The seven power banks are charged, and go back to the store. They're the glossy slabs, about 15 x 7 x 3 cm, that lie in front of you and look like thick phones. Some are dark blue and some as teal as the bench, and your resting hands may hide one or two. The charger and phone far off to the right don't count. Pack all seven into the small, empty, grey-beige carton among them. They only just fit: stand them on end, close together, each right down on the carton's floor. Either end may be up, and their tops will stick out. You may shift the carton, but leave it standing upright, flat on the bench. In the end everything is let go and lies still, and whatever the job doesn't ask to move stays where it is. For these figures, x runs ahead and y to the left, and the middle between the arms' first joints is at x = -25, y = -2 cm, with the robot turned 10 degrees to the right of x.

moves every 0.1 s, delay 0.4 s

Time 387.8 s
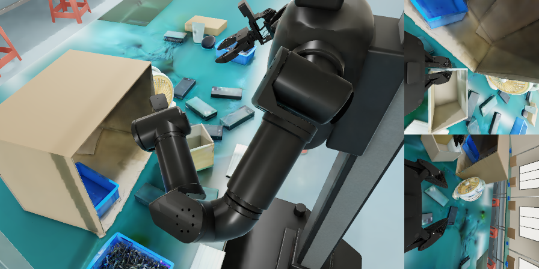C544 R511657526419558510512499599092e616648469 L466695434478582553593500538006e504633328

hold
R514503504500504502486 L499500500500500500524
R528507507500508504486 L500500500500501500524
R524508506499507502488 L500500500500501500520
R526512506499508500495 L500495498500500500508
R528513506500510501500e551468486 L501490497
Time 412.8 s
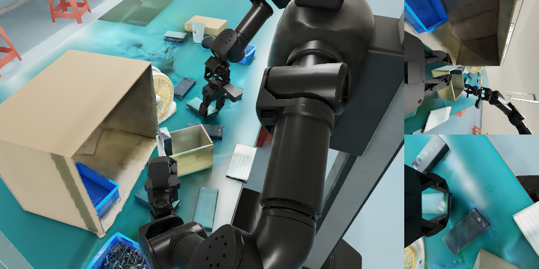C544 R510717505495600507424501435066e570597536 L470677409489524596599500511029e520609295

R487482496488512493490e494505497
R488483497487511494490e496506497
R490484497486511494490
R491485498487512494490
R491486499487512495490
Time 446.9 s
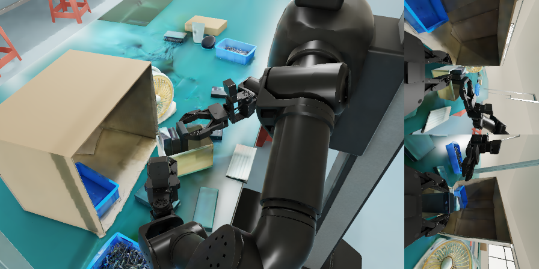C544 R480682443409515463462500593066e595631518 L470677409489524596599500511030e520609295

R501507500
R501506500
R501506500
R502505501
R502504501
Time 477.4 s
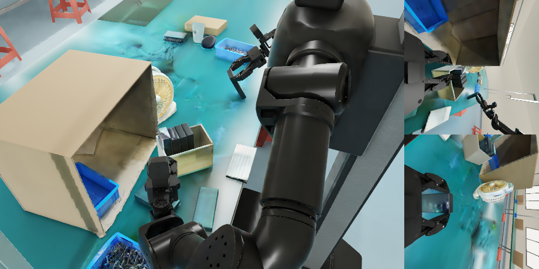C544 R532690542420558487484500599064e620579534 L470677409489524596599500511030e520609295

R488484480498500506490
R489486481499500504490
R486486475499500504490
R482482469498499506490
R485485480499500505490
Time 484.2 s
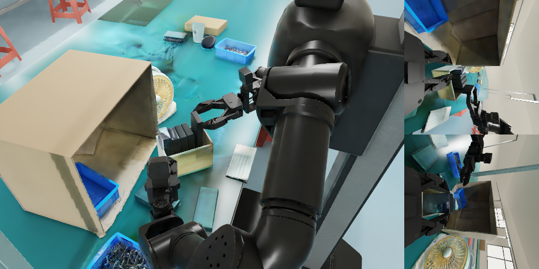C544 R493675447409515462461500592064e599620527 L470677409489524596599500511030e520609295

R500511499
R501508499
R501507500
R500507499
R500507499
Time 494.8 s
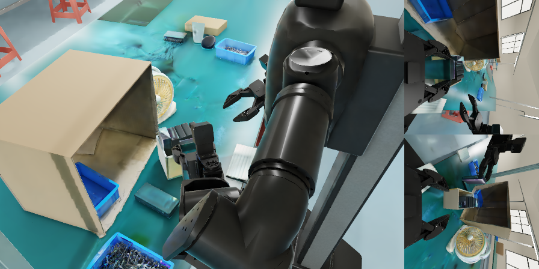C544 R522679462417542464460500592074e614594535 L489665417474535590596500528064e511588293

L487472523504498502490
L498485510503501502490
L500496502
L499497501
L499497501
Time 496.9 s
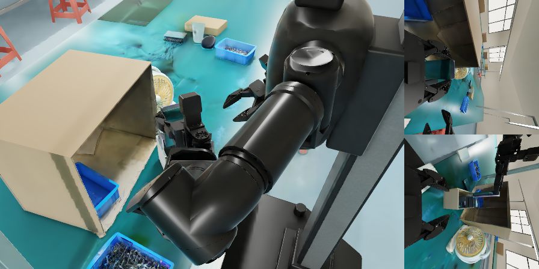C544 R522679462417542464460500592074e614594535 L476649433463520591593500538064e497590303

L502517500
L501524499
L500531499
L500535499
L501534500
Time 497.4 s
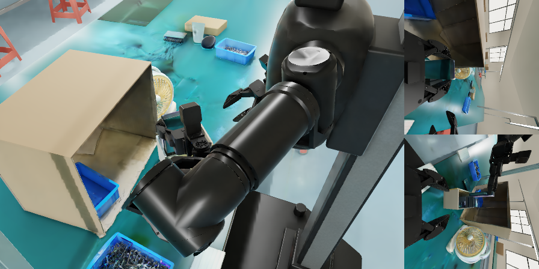C544 R522679462417542464460500592074e614594535 L477656433463520591593500538064e493594308

L501531500
L500527500
L500522500
L500517499
L500514499
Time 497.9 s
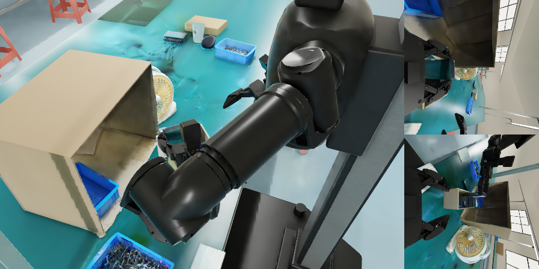C544 R522679462417542464460500592074e614594535 L476671433463520591593500538064e489602315

L499511500
L499509500
L499506500
L499506499
L499506500
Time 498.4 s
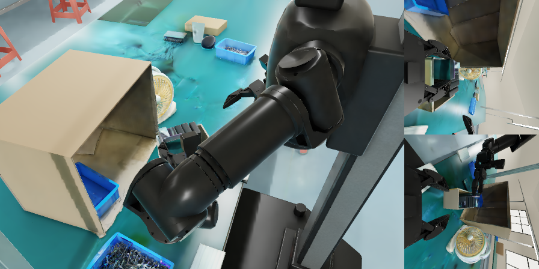C544 R522679462417542464460500592074e614594535 L476680433463520591593500538064e488608320

L499506500
L500505500
L499505499
L500503499
L499501500
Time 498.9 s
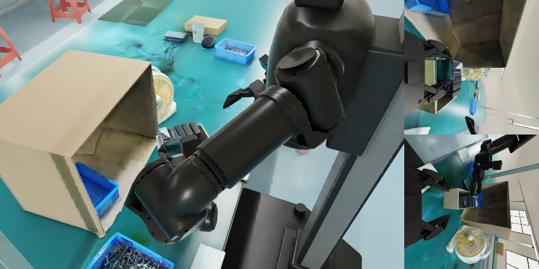C544 R522679462417542464460500592074e614594535 L476683433463520591593500538064e488610321

hold
hold
L499501500500499500514
L499501500500499500511
L500501500499500500509
L501503498
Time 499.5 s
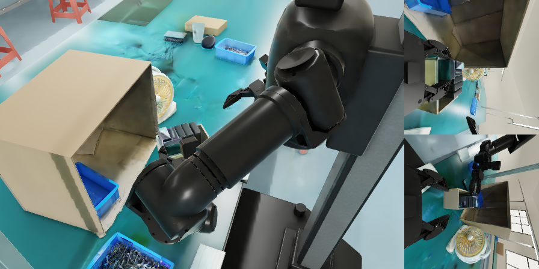C544 R522679462417542464460500592074e614594535 L476684433463520591593500537064e489611322

L501502498
L501502499
hold
L501494498
L502486496
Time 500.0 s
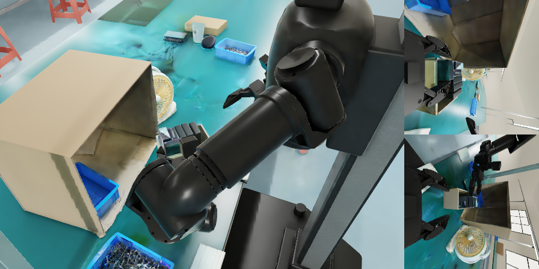C544 R522679462417542464460500592074e614594535 L475684433463520591593500538074e489610322

L503473492
L505466488
L503477492498504499511
L502492496495509498511
L499499497492513498509
L499500497490515498500
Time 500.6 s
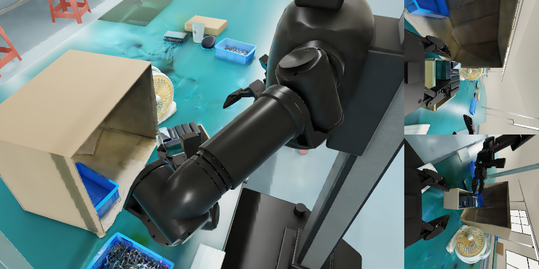C544 R522679462417542464460500592074e614594535 L477677430463521590593500538074e489605317

L497498496490515499500
L497498495491515500500
L497500494491515501500
L498502493490515501500
L496503491490515501500
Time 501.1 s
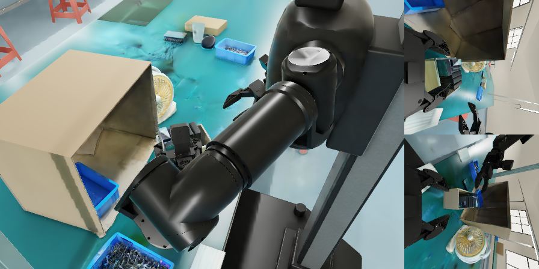C544 R522679462417542464460500592074e614594535 L479676428485535592599499517085e492593309

L496503490490515502500
L496504489490515503500
L498504489490516504500
L497505488490516504500
L498505488490516504500
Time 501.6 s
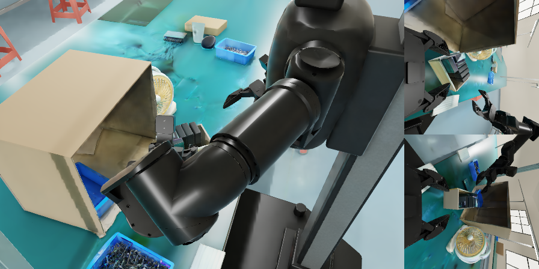C544 R522679462417542464460500592074e614594535 L481677424511552585599499487085e491586308

L497507487490516505500
L498507487491516506500
L498508486491516506500
L498508486491516506500
L497508487491516507500
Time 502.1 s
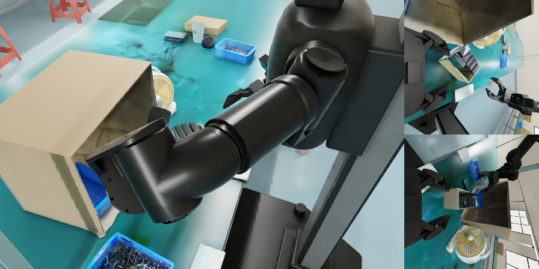C544 R522679462417542464460500592074e614594535 L481680417531567568591499459085e486580313

L498509487492516507500
L498509487492516507500
L498509487493516508500
L498509489494516509500
L499510488494516508500
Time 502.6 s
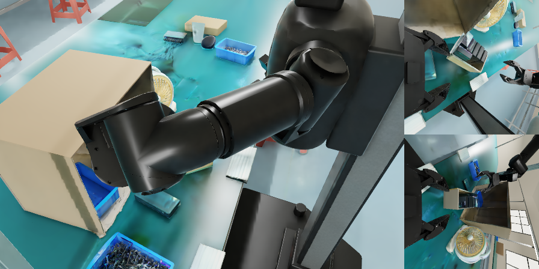C544 R522679462417542464460500592074e614594535 L481685410540580545575500434085e481576320

L500510489494517508500
L499510489494517509500
L499510490495517509500
L499510490496517509500
L499510491497517509500
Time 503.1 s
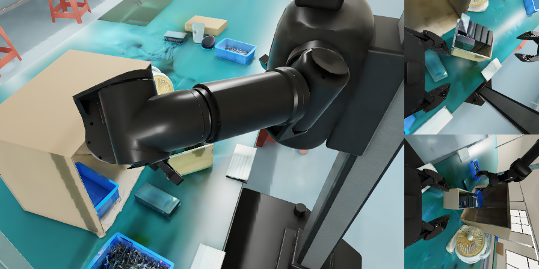C544 R522679462417542464460500592074e614594535 L480690403537590523552500415085e477572328

L500511492497517509500
L499511492497516510500
L498511492498516510500
L498510492499517509500e498500506
L498511492499517509500e498501505
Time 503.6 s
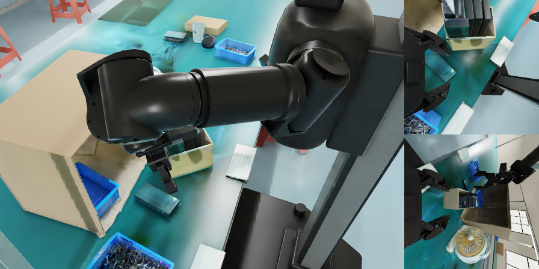C544 R522679462417542464460500592074e614594535 L479696398525597506524500403085e475570336

L499511492500516509500
L501510492501516509500
L500509492501516509494
L499508493501515508494
L500505495501510505500
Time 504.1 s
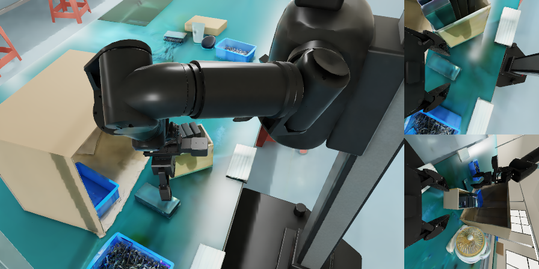C544 R522679462417542464460500592074e614594535 L477702394507600500493500400085e473569340

L500504496501510505500
L498504497503513508500
L500504496502509505500
L502505495502509504500
L498505498503513507500
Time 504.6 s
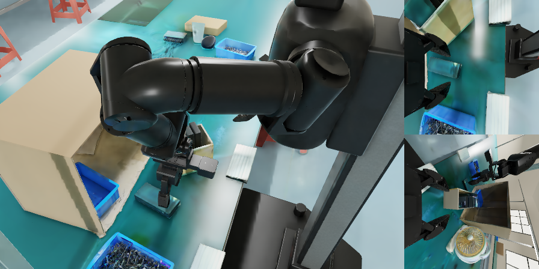C544 R522679462417542464460500592074e614594535 L476706391493600502468500405080e473569342

L502505496502510505500
L503503497500504501500
L501501499
hold
hold
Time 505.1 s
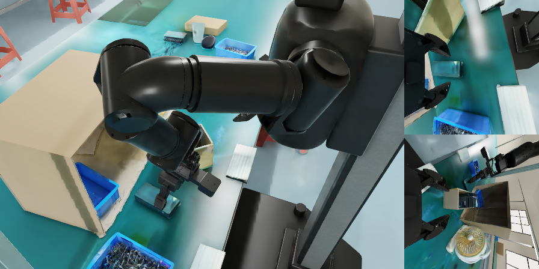C544 R522679462417542464460500592074e614594535 L475708391483598510449500414080e473569342

hold
hold
hold
hold
hold
L500509500
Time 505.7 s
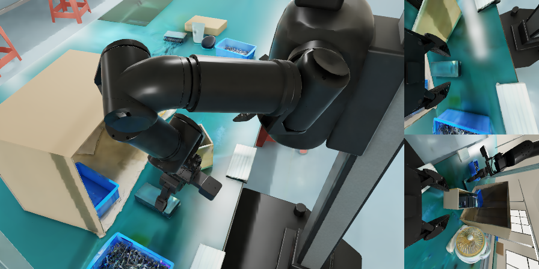C544 R522679462417542464460500592074e614594535 L475708390483598511448500415080e473570343

L500518500
L501521500
L501519500
L501515500
L501513500
L501509501
L500506500
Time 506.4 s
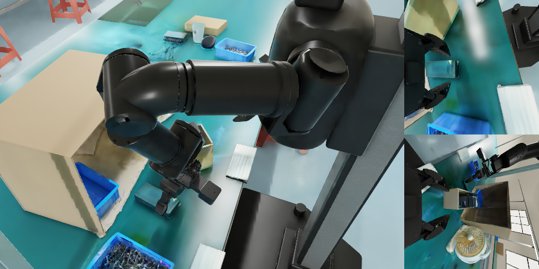C544 R522679462417542464460500592074e614594535 L475714390483598510448500415080e472574345

L500504500
L500502500
L500501501501500500464
L500500501501500501464
L500500500500500501472
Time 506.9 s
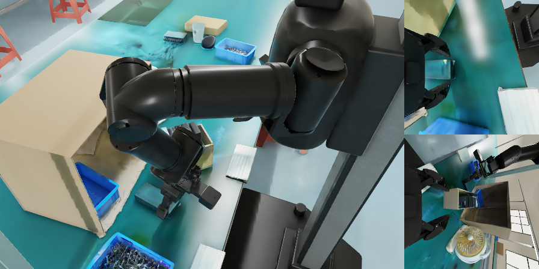C544 R522679462417542464460500592074e614594535 L475719390483598510448500415080e471579346

L501501499500500500481
L501501499500500500481
L501500499500500500481
L502494501497498495490
L504488502494496490490
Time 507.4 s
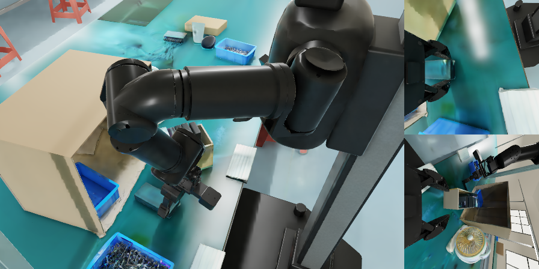C544 R522679462417542464460500592074e614594535 L475720390482598511447500415063e471579347

L502483511494493489490
L502481516495489489490
L502483519496486490490
L502485520497485492490
L502487519498484493490
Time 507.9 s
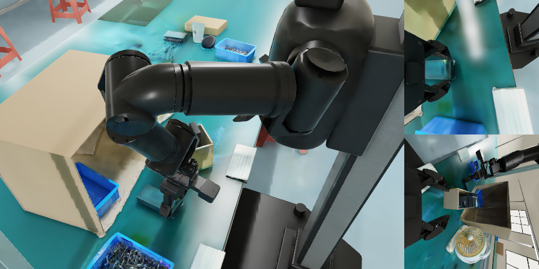C544 R522679462417542464460500592074e614594535 L478717389493600504452500412063e471576348

L505488518499484492490
L504489516500483491490
L503489516500483492490
L502490514500483492490
L503490514501483491490
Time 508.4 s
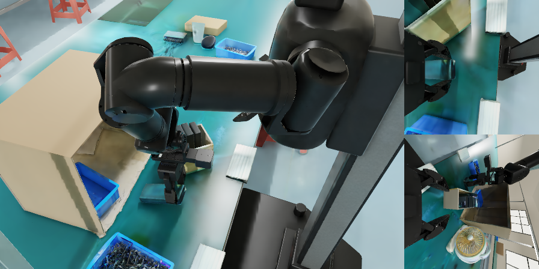C544 R522679462417542464460500592074e614594535 L482710397512599496478499402063e471573351

L501490511501483491490
L501490510501483492490
L501491508502483492490
L500491507503483492490
L499491505504482492490
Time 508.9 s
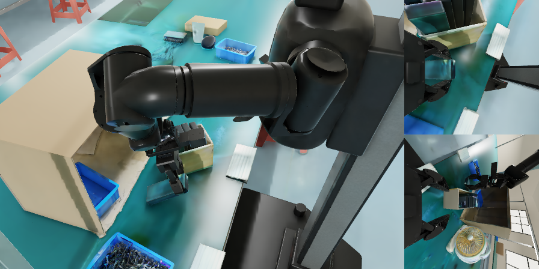C544 R522679462417542464460500592074e614594535 L486705403530595503510500400063e471575347

L499491505504482491490
L498491503504483491490
L497491501505483492490
L497492499506483493490
L498492498506483493490
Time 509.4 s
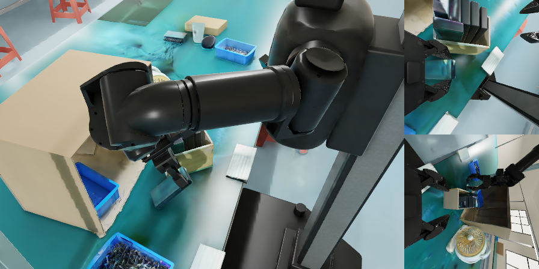C544 R522679462417542464460500592074e614594535 L487700407542589518540500409063e473578339

L500492496507483492490
L501492493508483492490
L500493490508483493490
L501493489508483493490
L503493488509483493490
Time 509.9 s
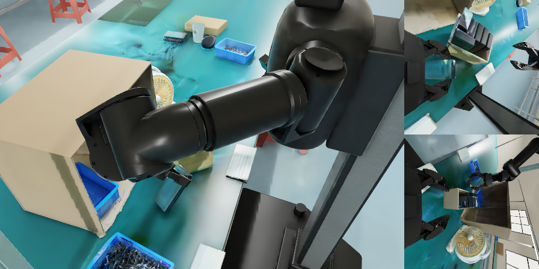C544 R522679462417542464460500592074e614594535 L486696407545581538564500423063e477580328

L503494486510484494490
L505492484510484494490
L504491482510483494490
L508484491511483495490
L511479500511484496490
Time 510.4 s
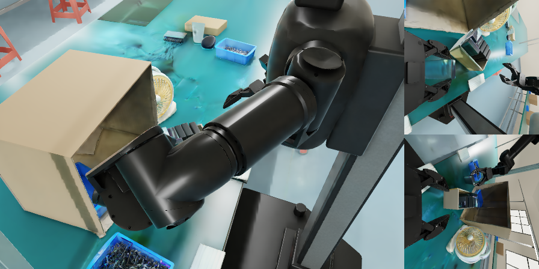C544 R522679462417542464460500592074e614594535 L486692402538566565586501449063e489585311

L516470520512485497490
L517465534513485497490
L519459543514486498490
L518458544513486498490
L518457544512485499490
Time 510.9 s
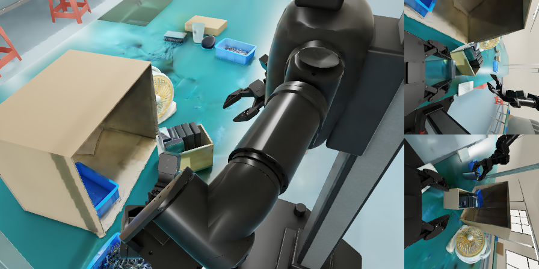C544 R522679462417542464460500592074e614594535 L489685399519550585597501477063e502588298

L517457543511485499490
L516454542509485499490
L513453542507484500490
L507453545506485501490
L505457548504486501490
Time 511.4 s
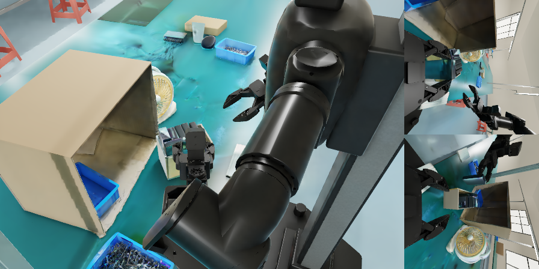C544 R522679462417542464460500592074e614594535 L494665419492530595600501508063e505589297

L505472531503493500490
L511484515503502500490
L502498502
L501498502
L501497502
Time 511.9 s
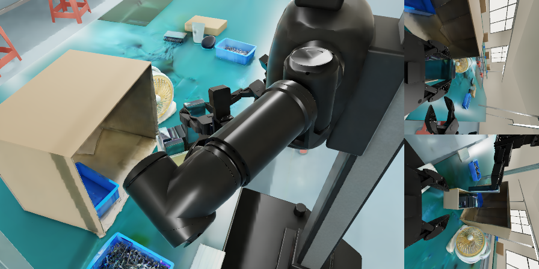C544 R522679462417542464460500592074e614594535 L495646439462522590592501539063e490592310

L500497501
L500497501
L500498501
L500498501
hold
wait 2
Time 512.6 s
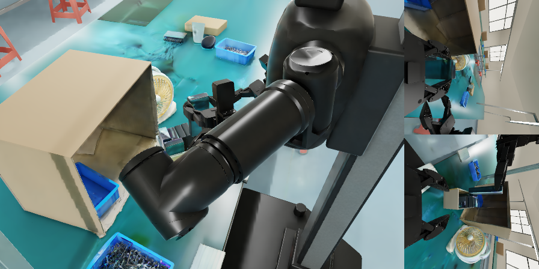C544 R522679462417542464460500592074e614594535 L496645441463521590593500538063e488594313

hold
L501503500503500501490
L501507499505500502490
L500516498
L499518499
L500517500
L500517500
L500517499
L499517499
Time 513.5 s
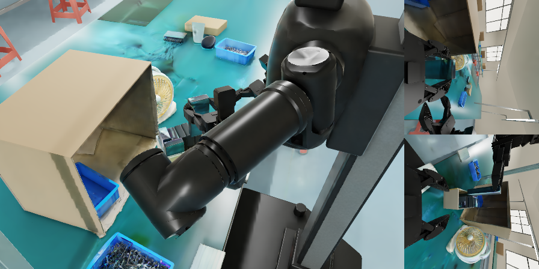C544 R522679462417542464460500592074e614594535 L497647441463516591593500538063e487597315

L499517499
L500517499
L500517500
L500517500
L500523499
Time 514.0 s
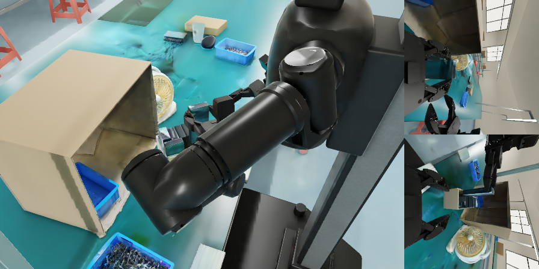C544 R522679462417542464460500592074e614594535 L496654441463516591593500537063e486601318

L500530499
L500536499
L500535499
L500532499
L500528499
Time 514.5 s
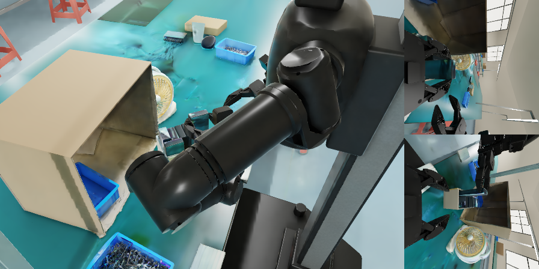C544 R522679462417542464460500592074e614594535 L496663441463516592593500538063e486606322

L501522499
L501518499
L501515499
L501513500
L501511500
